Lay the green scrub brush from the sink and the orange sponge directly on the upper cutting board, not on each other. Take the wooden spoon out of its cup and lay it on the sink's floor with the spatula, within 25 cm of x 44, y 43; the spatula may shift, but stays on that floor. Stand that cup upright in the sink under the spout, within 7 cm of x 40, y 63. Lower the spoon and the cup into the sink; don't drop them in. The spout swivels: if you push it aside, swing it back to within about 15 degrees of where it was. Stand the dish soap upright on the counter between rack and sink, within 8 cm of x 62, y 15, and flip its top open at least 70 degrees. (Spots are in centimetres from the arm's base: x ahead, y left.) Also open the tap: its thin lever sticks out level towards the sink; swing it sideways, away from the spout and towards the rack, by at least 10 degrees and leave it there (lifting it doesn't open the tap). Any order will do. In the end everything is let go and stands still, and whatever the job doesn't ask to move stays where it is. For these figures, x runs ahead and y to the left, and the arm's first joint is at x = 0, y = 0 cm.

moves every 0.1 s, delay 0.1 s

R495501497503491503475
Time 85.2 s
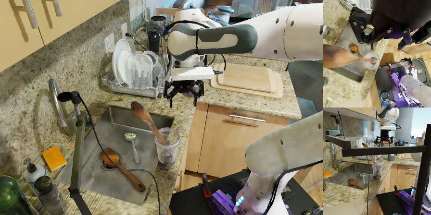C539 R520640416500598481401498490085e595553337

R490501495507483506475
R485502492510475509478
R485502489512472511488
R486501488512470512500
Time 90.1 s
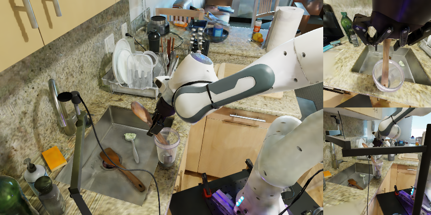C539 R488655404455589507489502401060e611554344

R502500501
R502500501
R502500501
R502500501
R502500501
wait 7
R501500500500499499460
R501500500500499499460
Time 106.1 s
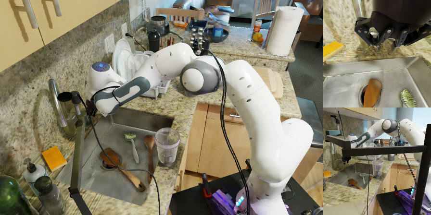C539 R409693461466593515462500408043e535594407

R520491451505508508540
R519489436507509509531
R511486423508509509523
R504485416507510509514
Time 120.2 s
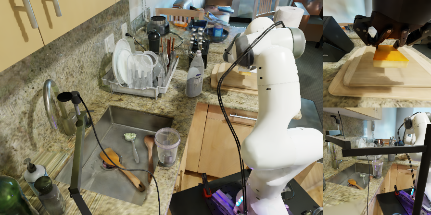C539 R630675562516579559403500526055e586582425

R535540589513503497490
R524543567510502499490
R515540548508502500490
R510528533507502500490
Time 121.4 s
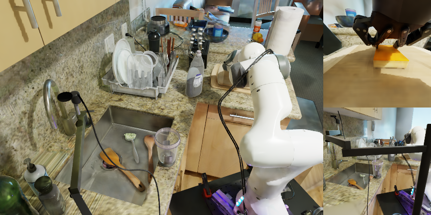C539 R639692585520572566404501527055e593612440

R505497509504501500490
R502497507
R499497504
R498497502
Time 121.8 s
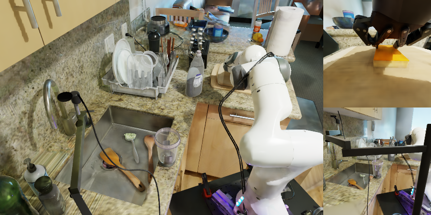C539 R641692587520570569404499529055e595615440

R498497501
R498498500
R499498499
R500499498
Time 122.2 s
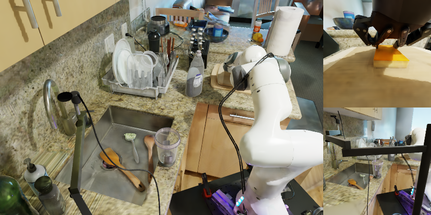C539 R641691588520569569404499529054e595616440

R500499498
R500499498
R500499498
R500499498
R500499498
R500499498
R500499498
R500499498
R500499498
R500499498
R500493498499500500531
R500487497499500500531
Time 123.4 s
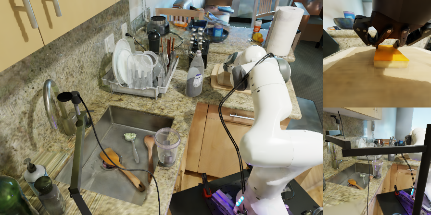C539 R641691588520569569404499528055e595615440

R496463489499500500531
R493443480499499500523
R480432468498496500514
R468430458497492500505
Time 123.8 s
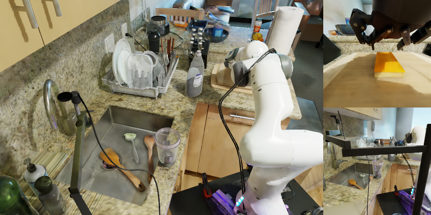C539 R640681587520568571404499528083e594608438

R456436448496488500500
R448442442496485500500
R445446439496483499500
R445447438496483499500
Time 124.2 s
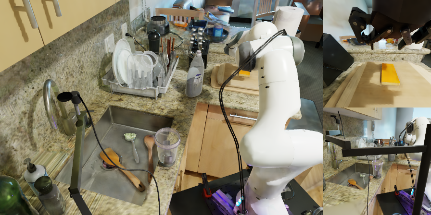C539 R629659579513568572402498519085e592586428

R445450437497482498500
R446453437497481498500
R443459437497480499500
R442464437496479499500
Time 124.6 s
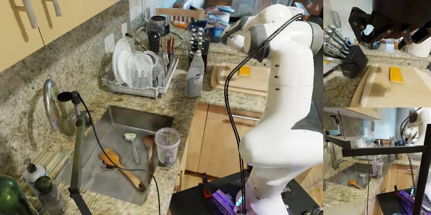C539 R612643565502568574400499503085e591569412

R438471438496478499500
R436475439496477500500
R432482441497476500500
R431486442497476500500
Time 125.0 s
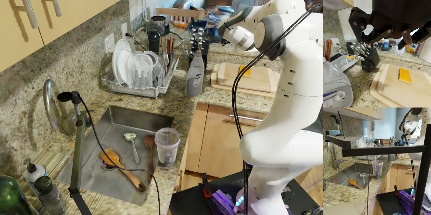C539 R593632550488569571401501483085e590558396

R431490444498475500500
R431492446498475501500
R430493448498475501500
R429492449499475501500
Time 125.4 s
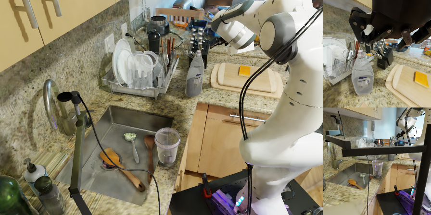C539 R571629535472571565408501460085e588553383

R450493463499482501500
R472495477500489502500
R490497490500494502500
R498499497500496502500
